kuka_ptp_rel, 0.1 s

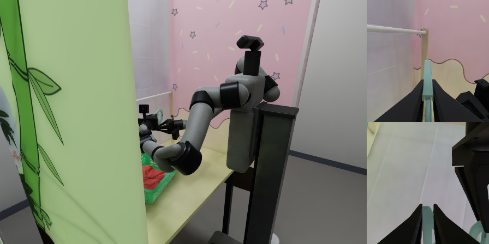R joints -40 34 -87 -114 -55 42 7, 414 104 307, 75 65 -13, 0 20 98, 12. L joints 12 64 -5 -127 60 -14 -46, 427 113 376, 38 -90 20, -92 -38 8, 10. Camera -285 817 703, 56 -75 -34, -80 -60 0

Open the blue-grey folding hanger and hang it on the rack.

R: PTP_REL {A1 -0.59, A2 -0.95, A3 -0.94, A4 1.04, A5 -1.72, A6 1.40, A7 -1.65}
R: GRIP(0.0)
L: PTP_REL {A1 -0.37, A2 2.09, A3 1.45, A4 -0.93, A5 0.84, A6 1.65, A7 0.37}
L: GRIP(4.9)
